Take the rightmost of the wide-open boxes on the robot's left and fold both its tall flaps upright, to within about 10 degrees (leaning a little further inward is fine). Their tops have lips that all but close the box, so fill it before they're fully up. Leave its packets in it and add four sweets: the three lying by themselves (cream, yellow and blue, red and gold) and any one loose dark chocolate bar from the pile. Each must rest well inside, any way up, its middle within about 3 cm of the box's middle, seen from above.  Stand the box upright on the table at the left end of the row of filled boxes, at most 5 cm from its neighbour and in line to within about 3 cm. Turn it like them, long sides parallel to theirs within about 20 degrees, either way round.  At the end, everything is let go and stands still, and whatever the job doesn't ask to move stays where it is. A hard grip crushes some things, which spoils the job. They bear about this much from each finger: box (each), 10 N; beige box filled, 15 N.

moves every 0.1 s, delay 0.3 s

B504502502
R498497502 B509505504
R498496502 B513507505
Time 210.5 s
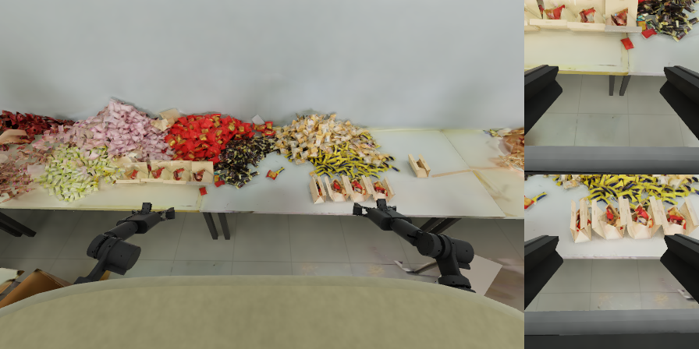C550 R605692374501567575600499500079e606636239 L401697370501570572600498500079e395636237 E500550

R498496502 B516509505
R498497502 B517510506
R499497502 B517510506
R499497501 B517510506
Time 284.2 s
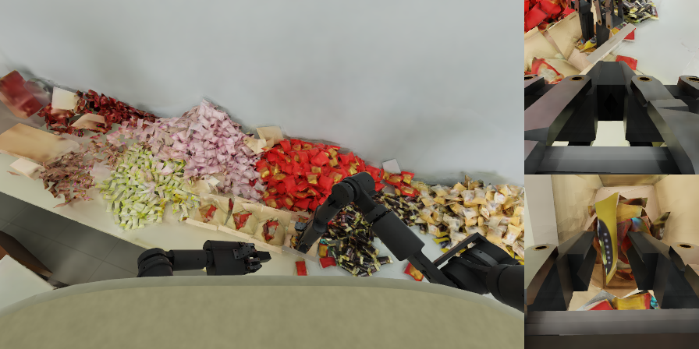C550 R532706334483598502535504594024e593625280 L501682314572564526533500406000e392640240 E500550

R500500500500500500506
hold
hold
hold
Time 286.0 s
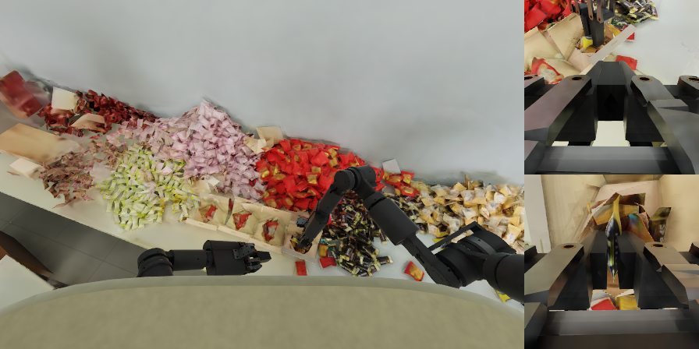C550 R532706335479597489534518592012e591621286 L501682314572564526533500406000e392640240 E500550

R502494504
R501490503503500499500
R501486502506500498500
R501483501508500497526
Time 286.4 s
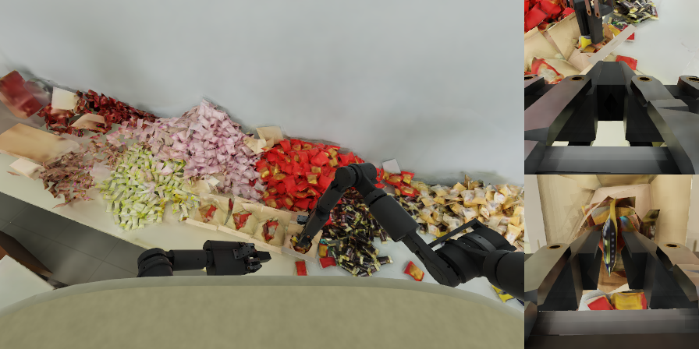C550 R533705337478597489534518592018e591620287 L501682314572564526533500406000e392640240 E500550

R501483499508500497526
R500490499504500498518
hold
hold
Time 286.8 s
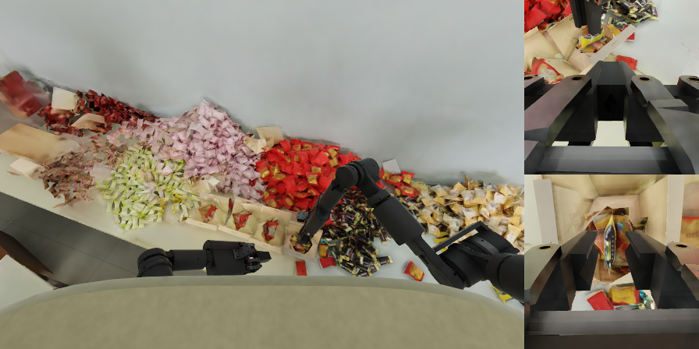C550 R532698338481598498534508594032e593621286 L501682314572564526533500406000e392640240 E500550

hold
hold
R500501499501504499481
R500502498501508498481
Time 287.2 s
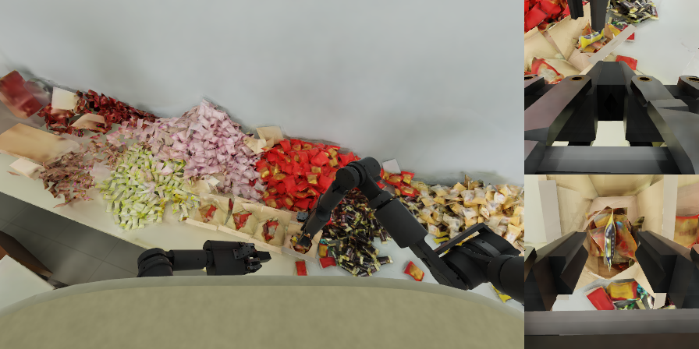C550 R533696337482598501534506594043e593622285 L501682314572564526533500406000e392640240 E500550

R501509498500504498487
R501515499
R501516499
R500516499
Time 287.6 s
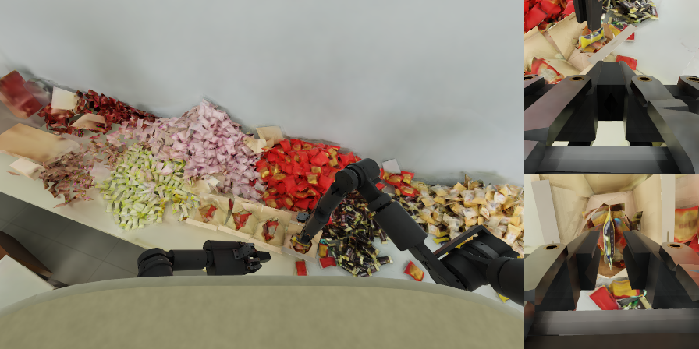C550 R533697337484599503541504591020e593623284 L501682314572564526533500406000e392640240 E500550

R499513499
R499509499
R500504500501500500485
R500501500501500500485
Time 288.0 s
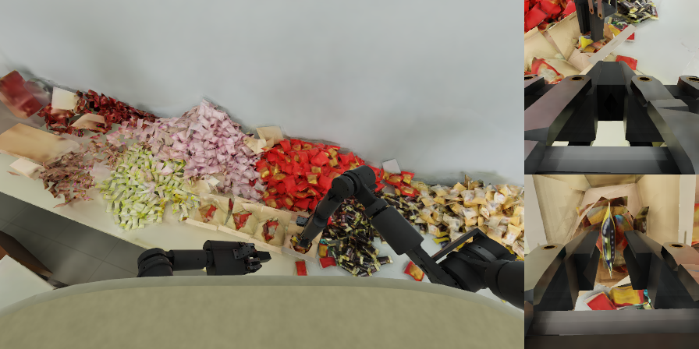C550 R533703337485599502541504591022e592624282 L501682314572564526533500406000e392640240 E500550

R500500500500500500490
hold
hold
hold
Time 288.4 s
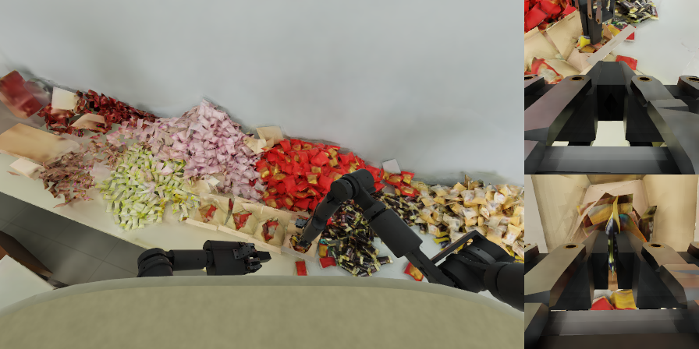C550 R533705336485599503541504591006e592624281 L501682314572564526533500406000e392640240 E500550

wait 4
R496498501504499498500
R492496503509498496500
R494497503520497492500
R498499504530496489500
R499501501528495489500
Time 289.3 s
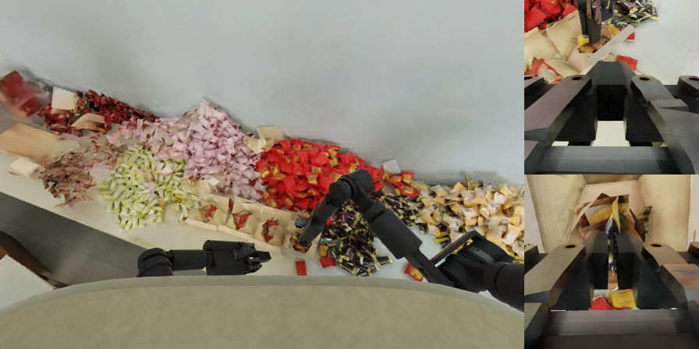C550 R533705337487599507540498592006e592625280 L501682314572564526533500406000e392640240 E500550

R500501501523496490500
R500500501513498494508
R499500499503499498500
hold
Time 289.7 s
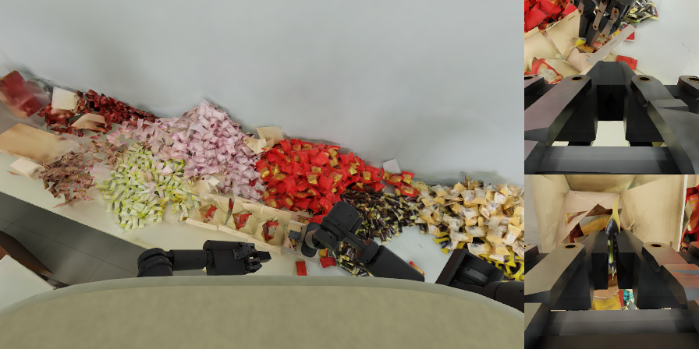C550 R532704339500590544532459585006e593631269 L501682314572564526533500406000e392640240 E500550

hold
hold
hold
R501500500499502497500
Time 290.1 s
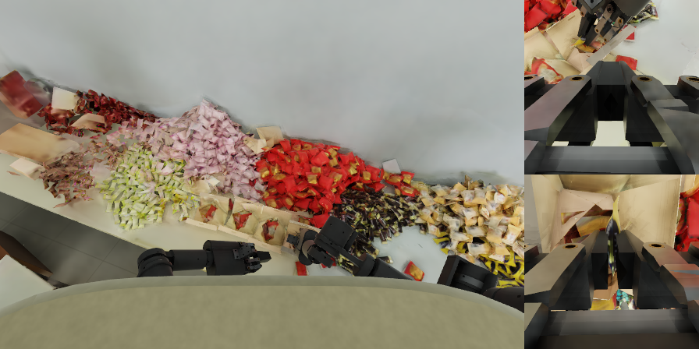C550 R531704339503587550529452582006e592632266 L501682314572564526533500406000e392640240 E500550

R503500500498504494500
R503499501498504494500
R503500501498504494500
R501500500499502497514
R499499500500500500512
R500500500500500500509
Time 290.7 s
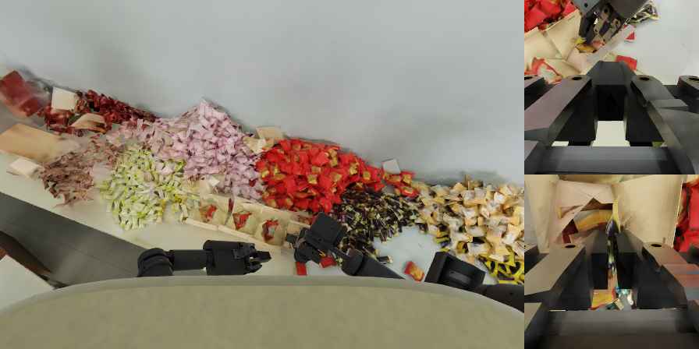C550 R532704339512587547530452582006e586631268 L501682314572564526533500406000e392640240 E500550

hold
R499496498
R499493496
R499490497494499505500
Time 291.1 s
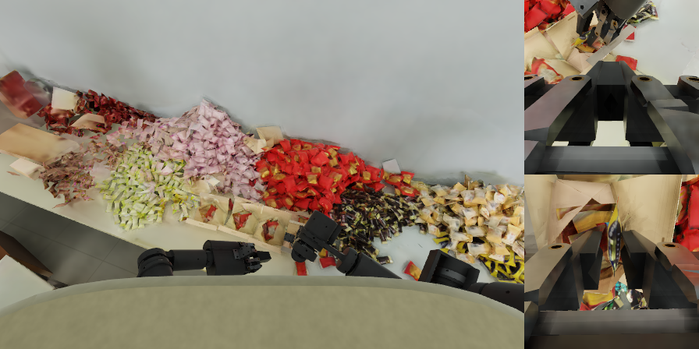C550 R532704339514587547530451582016e584630269 L501682314572564526533500406000e392640240 E500550

R499487497488498510500
R501485499483498513500
R502483501478498515500
R502488502480499514527
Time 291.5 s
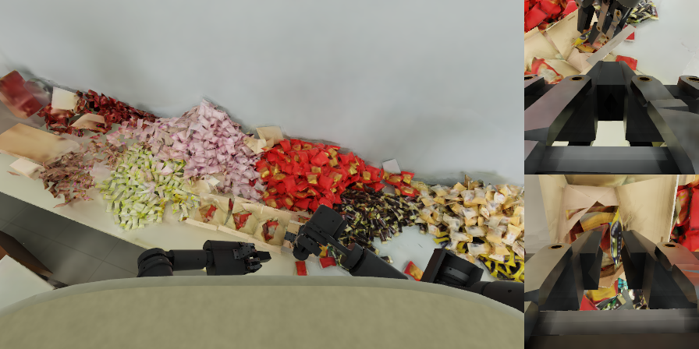C550 R531700337508591541531459586016e586630270 L501682314572564526533500406000e392640240 E500550

R501494502484500511527
R501497501492501506519
hold
hold
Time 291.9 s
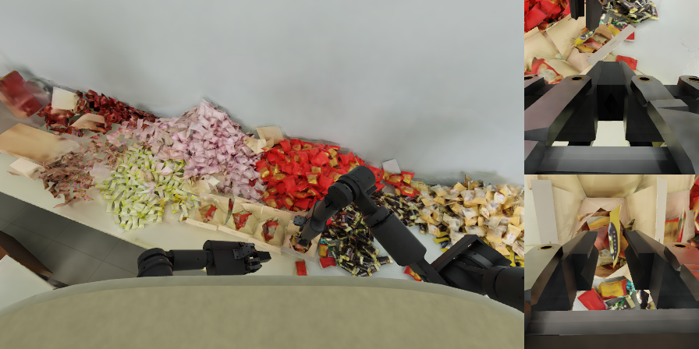C550 R532695338488598513534491594032e592626279 L501682314572564526533500406000e392640240 E500550

hold
hold
R502499502504499500464
R503497505508499499464
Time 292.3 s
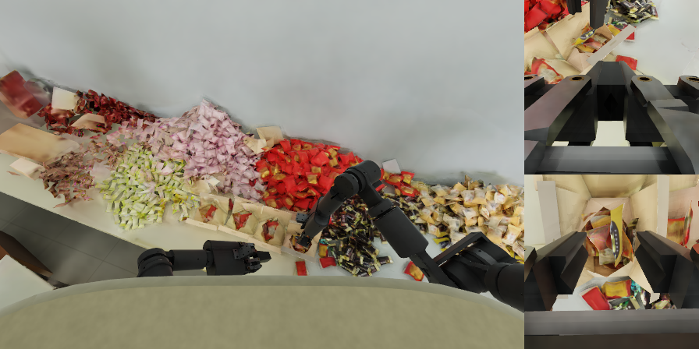C550 R532694338485598509535496594043e593625281 L501682314572564526533500406000e392640240 E500550

R504499505510499498475
R505501506511499498494
R506504507510500499507
R505506507510500499506
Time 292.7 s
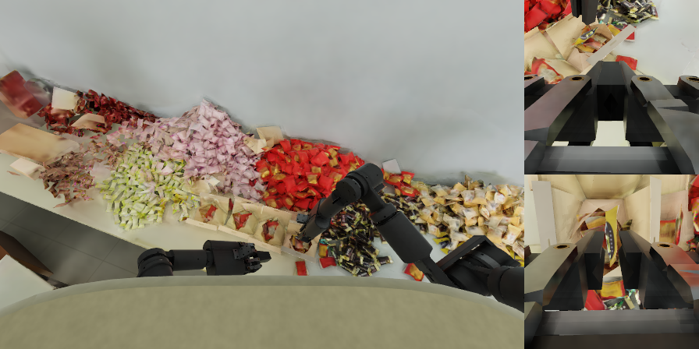C550 R533693339486598517534489594006e595626278 L501682314572564526533500406000e392640240 E500550

R503510506506499499505
R502514506501499499505
R501514506
R499512505
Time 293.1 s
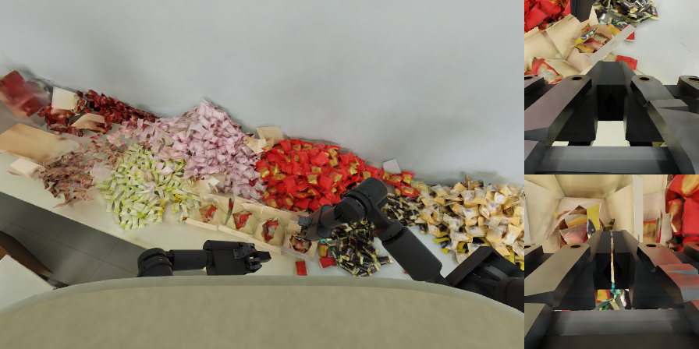C550 R535695342487594531533475591002e599629273 L501682314572564526533500406000e392640240 E500550

R499510503
R499508502
R499505500
R499502499
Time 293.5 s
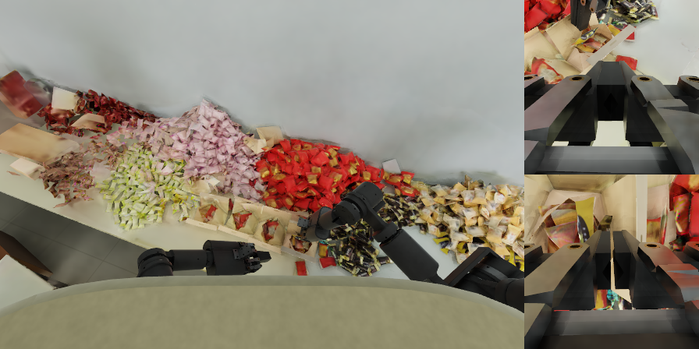C550 R535701344488594531532474591002e599629272 L501682314572564526533500406000e392640240 E500550

R499501497
R498500496
R498500495
R499501495
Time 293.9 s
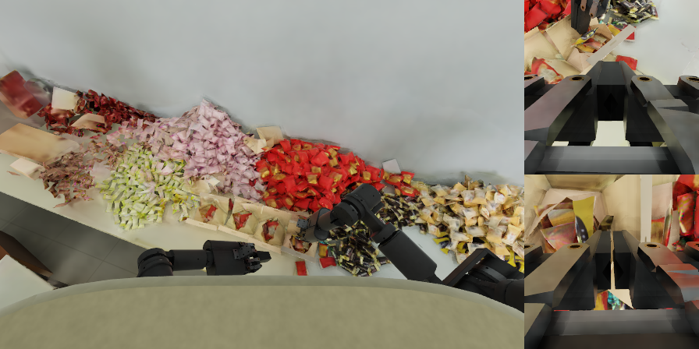C550 R535703345488594531532474591002e598630272 L501682314572564526533500406000e392640240 E500550

R499501495
R498500496
R499500496
R499500496
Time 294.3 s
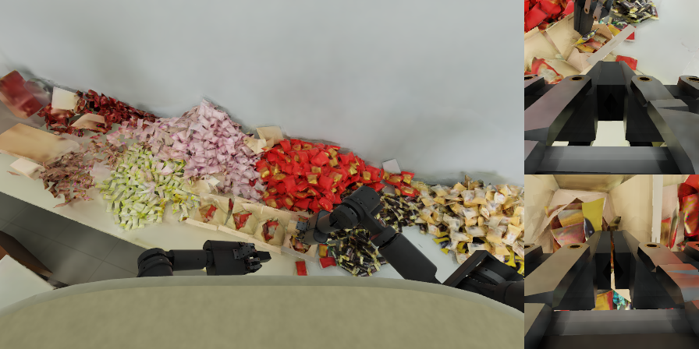C550 R534703343488594531532474591002e598630271 L501682314572564526533500406000e392640240 E500550

hold
hold
hold
hold
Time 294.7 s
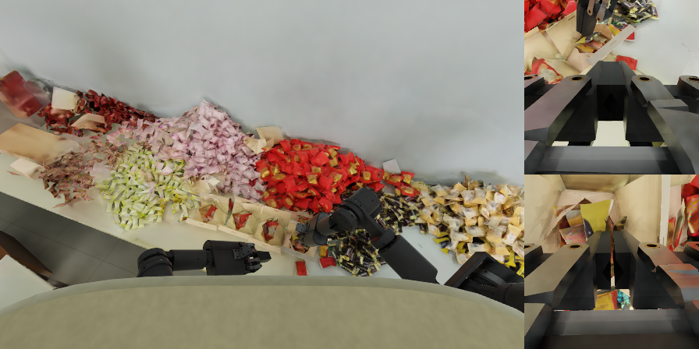C550 R534703341488594531532474591002e598630270 L501682314572564526533500406000e392640240 E500550

R500499499495500502500
R499497497491500504500
R498496496487501504500
R498497494485501503500
R496499496489500503500
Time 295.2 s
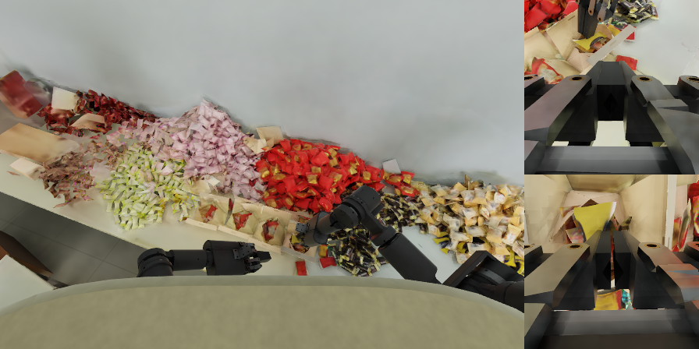C550 R533702340486596526533480592002e598630272 L501682314572564526533500406000e392640240 E500550

R497501496493500503500
R499501498496500502500
hold
hold
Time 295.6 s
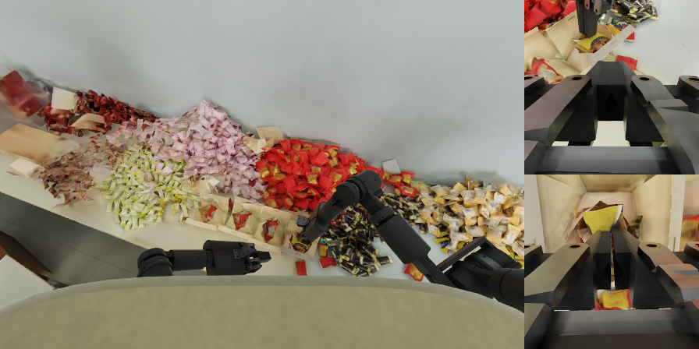C550 R533702338482598509534498594002e595626278 L501682314572564526533500406000e392640240 E500550

hold
hold
R500501499
hold
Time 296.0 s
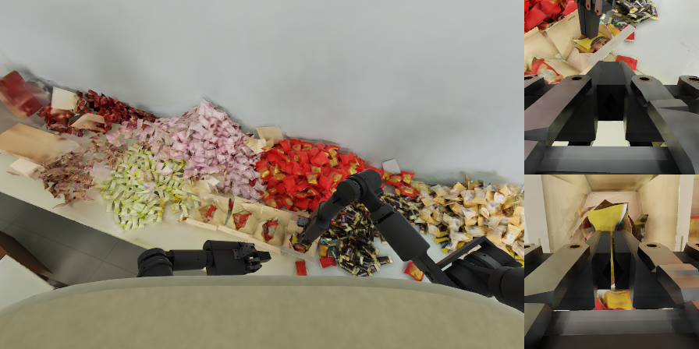C550 R533702338481598507534500594002e595626279 L501682314572564526533500406000e392640240 E500550

R500501500
R500502500
R499502500
R500502500
R500502499
R500503499
R500503500
hold
R500502500
